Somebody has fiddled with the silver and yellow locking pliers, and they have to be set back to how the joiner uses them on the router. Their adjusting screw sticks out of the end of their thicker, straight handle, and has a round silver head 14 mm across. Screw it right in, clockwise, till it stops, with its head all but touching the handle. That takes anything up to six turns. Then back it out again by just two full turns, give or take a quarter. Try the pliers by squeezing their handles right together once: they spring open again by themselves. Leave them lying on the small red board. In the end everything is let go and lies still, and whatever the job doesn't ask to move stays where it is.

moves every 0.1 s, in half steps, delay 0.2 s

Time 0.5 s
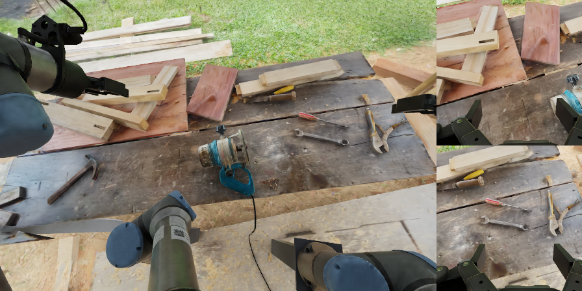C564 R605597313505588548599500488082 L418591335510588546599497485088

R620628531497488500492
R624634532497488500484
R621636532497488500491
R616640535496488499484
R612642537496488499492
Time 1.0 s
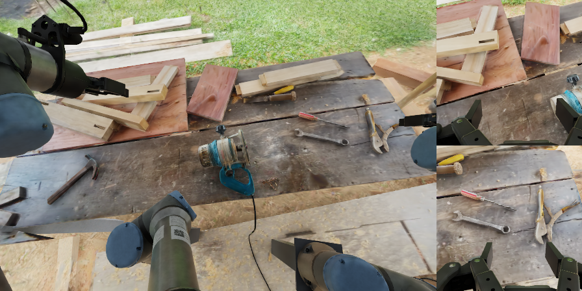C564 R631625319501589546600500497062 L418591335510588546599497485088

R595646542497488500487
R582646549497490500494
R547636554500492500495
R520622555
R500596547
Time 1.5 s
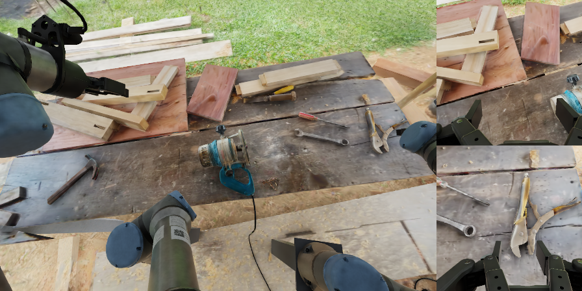C564 R653657329497590544600500506045 L418591335510588546599497485088

R497582539497498500500
R498554524
R498536519
R499514507
R499508504
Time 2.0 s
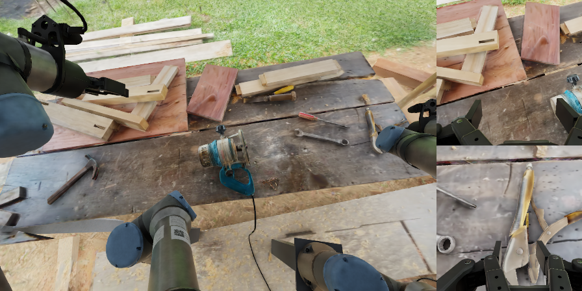C564 R654676337496590543600500508045 L418591335510588546599497485088

hold
hold
R502510507
R501520511
R504540521
R503552525
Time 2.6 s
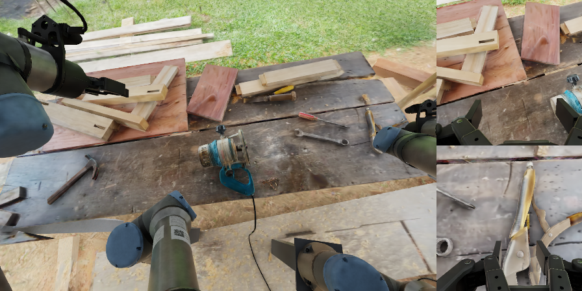C564 R654679339496590543600500508045 L418591335510588546599497485088

R503548525
R500534518
R499524514
R500522513
R500518510
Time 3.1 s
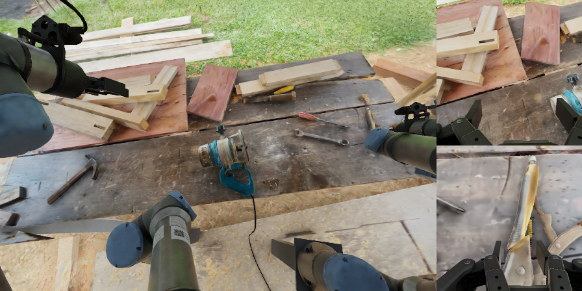C564 R654688343496590543600500508045 L418591335510588546599497485088

R501516508
R499512507
R499508507
R499502504
hold
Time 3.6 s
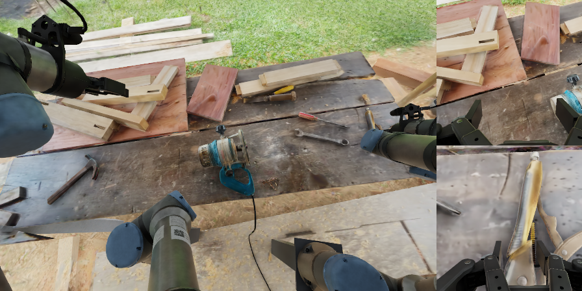C564 R654691345496590543600500508045 L418591335510588546599497485088

hold
hold
R502502501500500500460
R502502501500500500460
R500500500500500500460
R500500500500500500467
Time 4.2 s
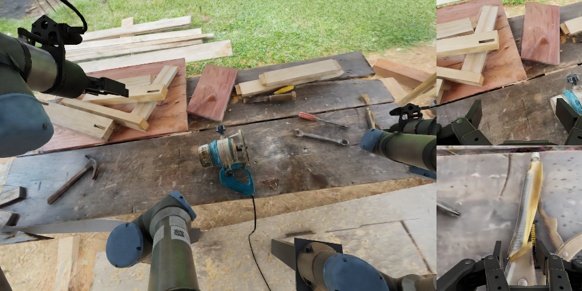C564 R654692345497590543600500508039 L418591335510588546599497485088

R500500500500500500467
R500500500500500500467
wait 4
R498492499502498501490 L500500500498486493500
R496484499502494501490 L500500500497474487500
R487464500503486503490 L500500500495450475500
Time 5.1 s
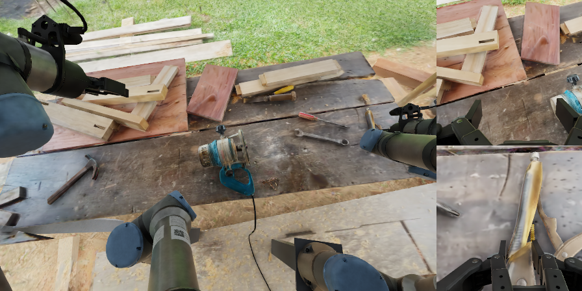C564 R654692345496590543600500508033 L418591335510588546599497485088

R485446503503480503490 L500500500494438467500
R479418504506470505490 L500500500492428462500
R475402503508464506490 L500500500492428462500
R466382503509454508490 L509502502492430460500
R463374504509452508490 L516504503491430457500
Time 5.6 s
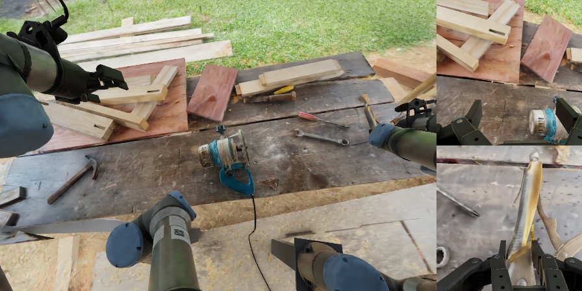C564 R650682345487589544597503523033 L418591335510588546593475527088

R452372505509446508490 L536508504490434453500
R443380503509446508490 L547512502489434450500
R422394506511444509490 L572518507486438445491
R408406508511444509490 L586524508484440438491
R390426508511444509490 L609528512479446434485
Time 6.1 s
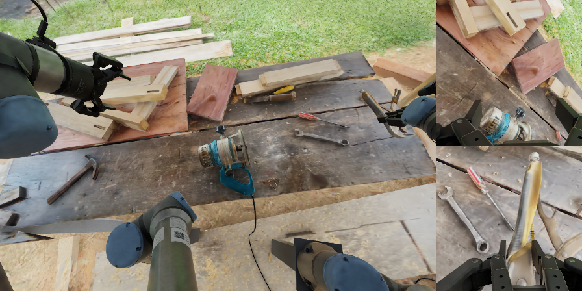C564 R640655345464585539580506559033 L424593336516587546552453571087

R384436506511444509490 L619532512476448431493
R374454505511446509490 L628530511472452430487
R372460509511446509490 L628532511469452431494
R366472509509448508490 L628532511463454431487
R366474509509448508490 L628532511459456433493
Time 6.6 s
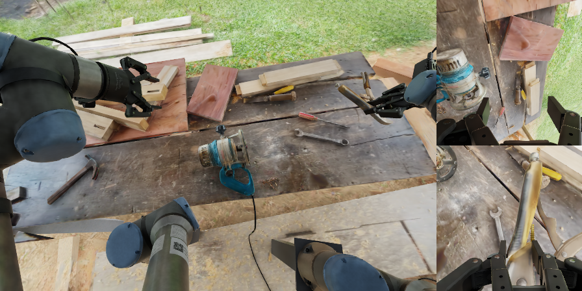C564 R614641346444579525547506588033 L450599338542580543491456590069

R364478508509450508490 L628530511454460434487
R364478508509450508490 L628532511449462435494
R370480507508454509490 L628532511445466437487
R376484507508454509490 L626532510443466438493
R391486507506460508490 L619530509440470441488
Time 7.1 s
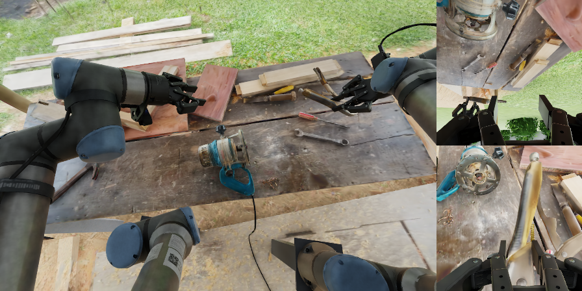C564 R584636348433574505509501600033 L478606341567565536449505586052

R404488507506464505490 L613528510438472444494
R427490504505474504490 L597524507434474451491
R439492505505478504490 L587522507431474454500
R461494504503486503490 L564516504429472460494
R472494503503490503490 L552514503428472465500
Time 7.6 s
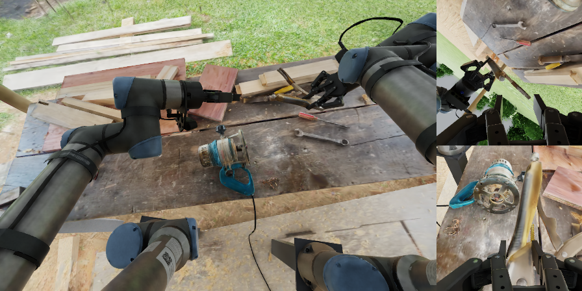C564 R562634349430571489481497598033 L504612343584546527447564556038

R489496501 L534508502441478475500
R493498502 L527508502454484480500
L514504501478492489500
L507502501490498497500
hold
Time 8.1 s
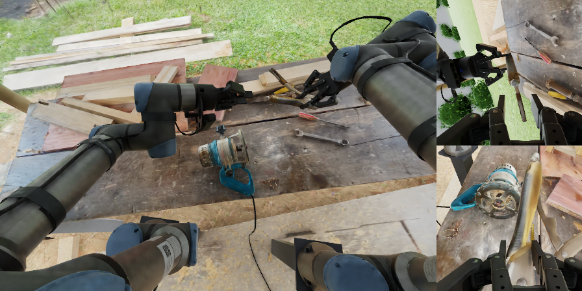C564 R558634349430570486475495597033 L514614344590537524460591508034

hold
hold
hold
hold
hold
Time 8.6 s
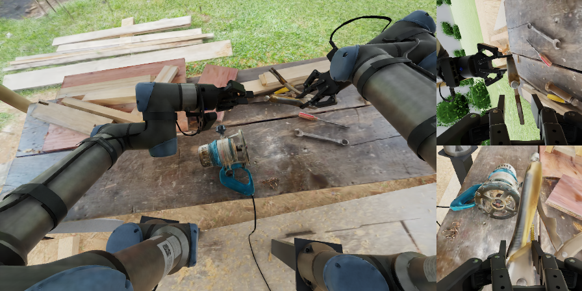C564 R557633349430570486475495597033 L514615344590538523459591508034

L503500500479490494500
L504500501460482488500
L509504502424468479500
L513508503404460476500
L522512505388454473500
L528512507389454471500
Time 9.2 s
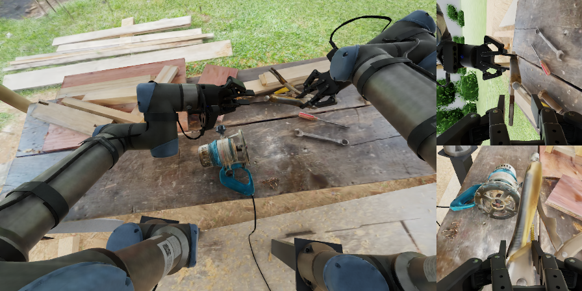C564 R557633349430570486475495597033 L515615344590537523468592475034

L532514508389454471500
L532514508389452471500
L528514507389454471500
L525514507389454471500
L519510505389454471500
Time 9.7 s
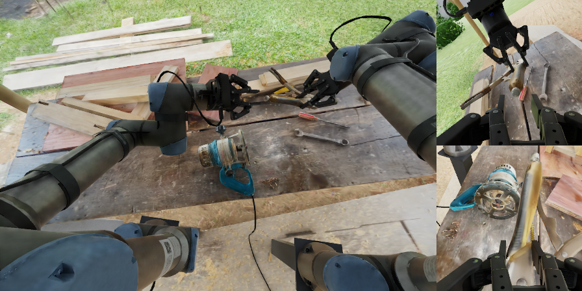C564 R557633349430570486475495597033 L521617346590538524508539408034

L517508504389454471500
L510506503408462476500
L509506502428470480500
L504504501464484491500
L502502501485494496500
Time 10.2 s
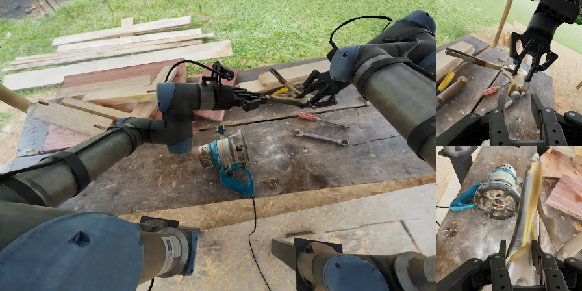C564 R557633349430570486475495597033 L525619346590537523539457419034

hold
hold
hold
hold
L507504504
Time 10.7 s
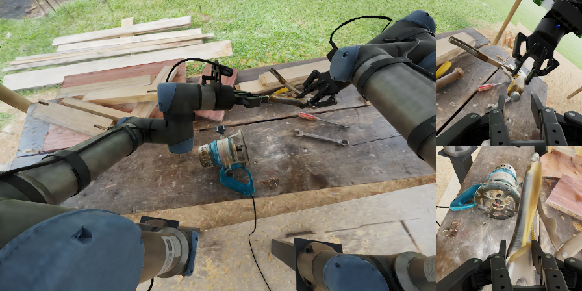C564 R557633349430570486475495597033 L525619347590537523541447426034

L515508507
L518510507
L516508505
L512506502
L509504502
L504502501499498502466
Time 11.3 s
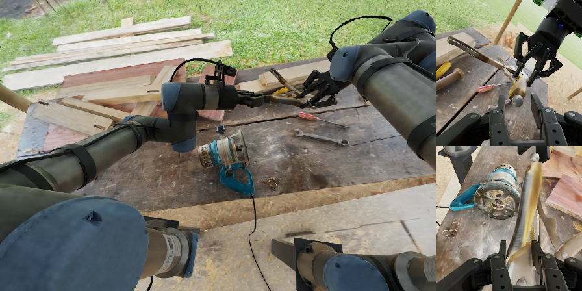C564 R557633349430570486475495597033 L528621348590537523541447426034

L503502500499498502466
L501500498500500500468
L501500498500500500485
L501500498522510505486
L501500498542518511486
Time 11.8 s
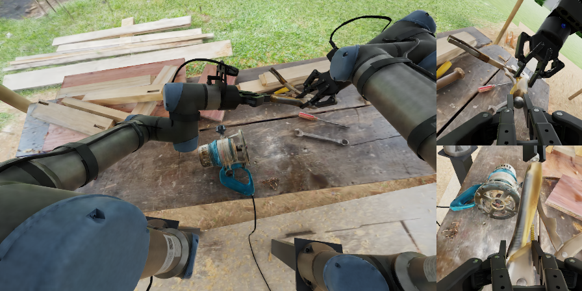C564 R557633349430570486475495597033 L529621348589538524542447426014

L500500500580534522486
L500500500601542525490
L500500500617550531490
L501500498617550531490
L501502498615550530490
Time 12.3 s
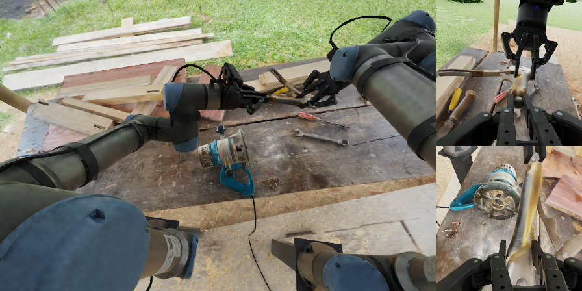C564 R557633349430570486475495597033 L529621348590538524527497404014

L500500500615548530490
L500500500615550530490
L500500500617548531490
L500500500617548531490
L500500500617548531490
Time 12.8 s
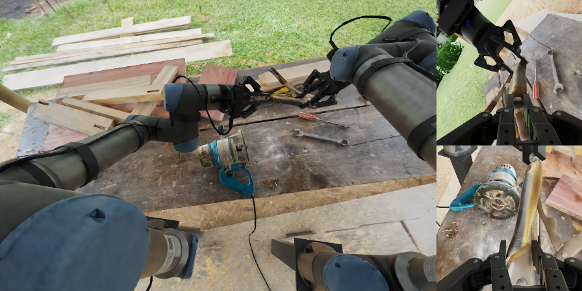C564 R557633349430570486475495597033 L529621348590538523483577439014

L500500500617550531490
L500500500617550531490
L500500500617548531490
L500500500617548531490
L500500500617548531490
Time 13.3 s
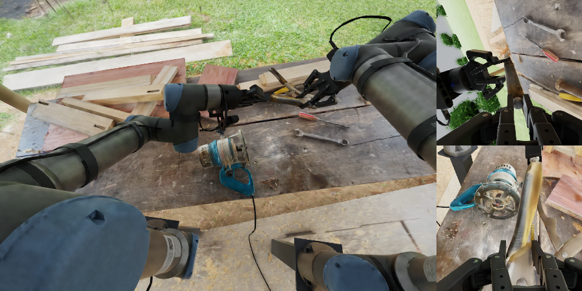C564 R557633349430570486475495597033 L529621348590538523456583534014

L500500500617550531490
L500500500615550530490
L500500500615550530490
L500500500615550530490
L500500500617548531490
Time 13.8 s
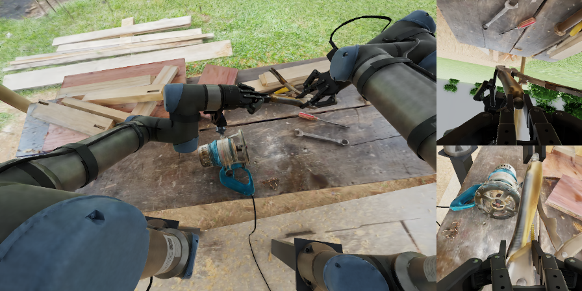C564 R557633349430570486475495597033 L529621348590538523476498597014

L500502500617548531490
L500500500617548531490
L500502500617550531490
L500502500615550530490
L500502500615550530490
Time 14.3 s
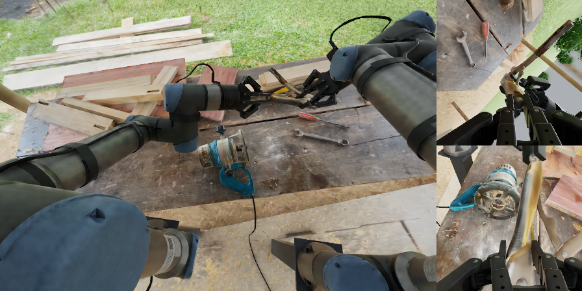C564 R557633349430570486475495597033 L529621348589538524515425564014

L500500500615548530490
L500500500617548531490
L500500500617548531490
L500502500617550531490
L502500501617550531490
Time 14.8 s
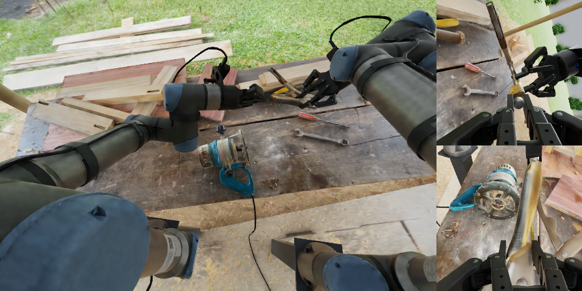C564 R557633349430570486475495597033 L529621348590538524544415470014

L502500501617550531490
L500500500617548531490
L500500500617548531490
L500500500617548531490
L500500500617550531490
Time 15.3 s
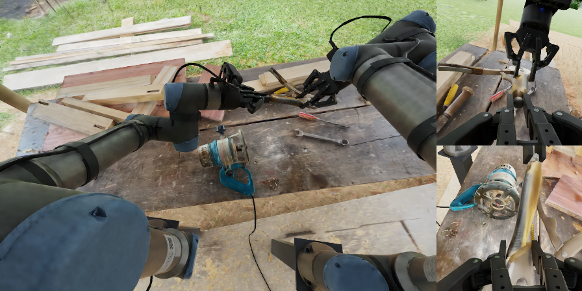C564 R557633349430570486475495597033 L529621348590538524530488405014

L500500500617550531490
L500500500615550530490
L500500500615548530490
L500500500615548530490
L500500500617548531490
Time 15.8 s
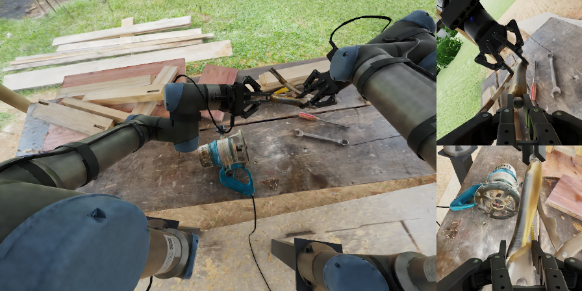C564 R557633349430570486475495597033 L529621348590538523487573433014

L500500500617548531490
L500502500617548531490
L500502500617550531490
L500502500617550531490
L500502500617550531490
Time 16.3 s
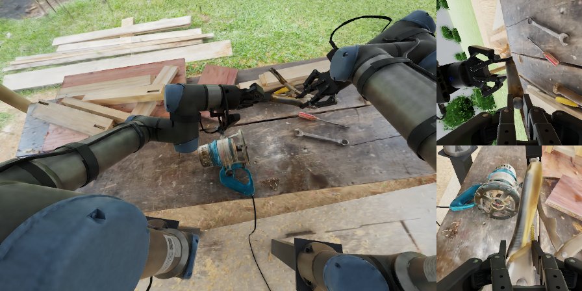C564 R557633349430570486475495597033 L529621348590538524457586526014

L499500502615548530490
L499500502617548531490
L500500500615548530490
L500500500617550531490
L500502500617550531490
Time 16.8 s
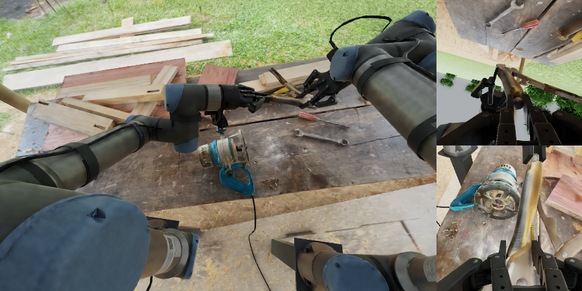C564 R557633349430570486475495597033 L529621348590538523469516594014

L500502500617550531490
L500500500615548530490
L500500500615548530490
L500500500617548531490
L500500500617550531490
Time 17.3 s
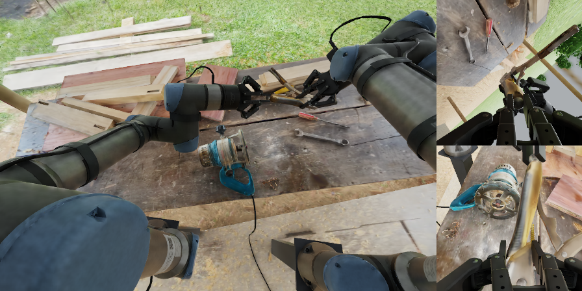C564 R557633349430570486475495597033 L529621348589538523511430570014

L500500500617550531490
L500500500617550531490
L500500500617548531490
L500500500596540524490
L500502500573532518490
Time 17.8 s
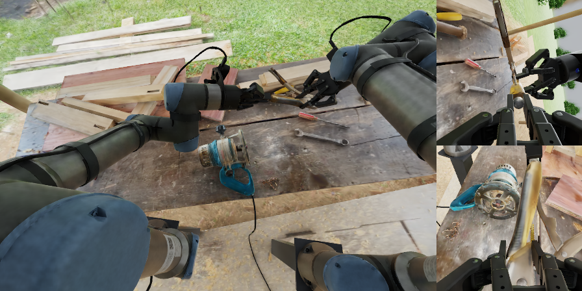C564 R557633349430570486475495597033 L529621348589538524543412478014

L500502500536516509514
L500502500515506504513
L502500501500500500513
hold
hold
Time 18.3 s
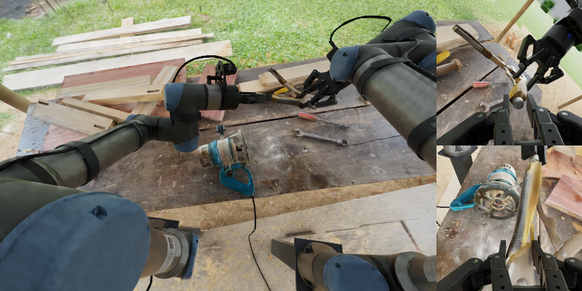C564 R557633349430570486475495597033 L529621348590538524544435438025

hold
hold
L500502500478490495500
L500500500458482489500
L500500500420466478500
L500500500401458473500
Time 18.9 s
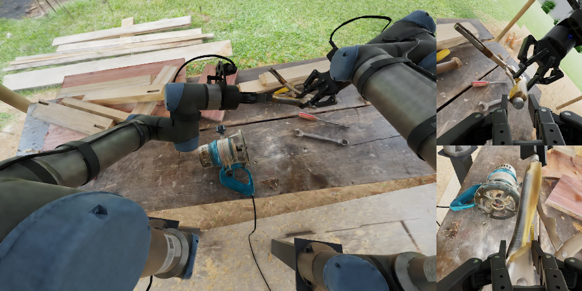C564 R557633349430570486475495597033 L530621348589538524545427448027

L498502499383452469500
L497500500385452470500
L497500500382452471500
L499500502382450471500
L499498502383450469500
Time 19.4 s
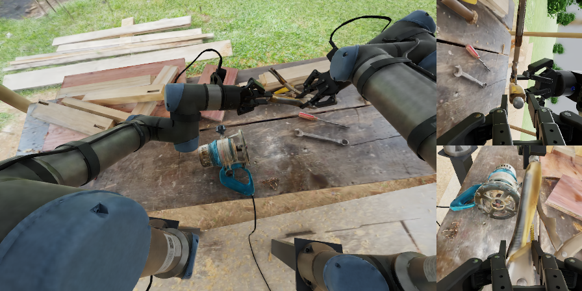C564 R557633349430570486475495597033 L530621348590538523531409528027

L499498502385450470500
L500500500385452470500
L500500500383450469500
L500496500383450469500
L501498498383450469500
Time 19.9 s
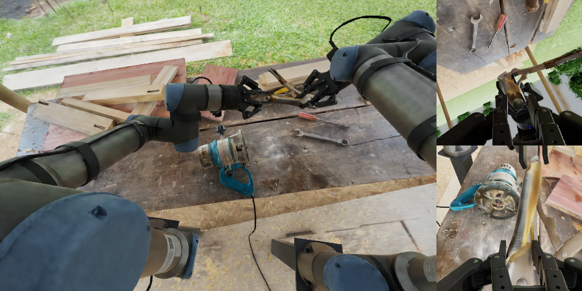C564 R557633349430570486475495597033 L529622348589538523489469594027

L500500500385452470500
L500498500386452469500
L498498499385452470500
L498498499383450469500
L498500499383450469500
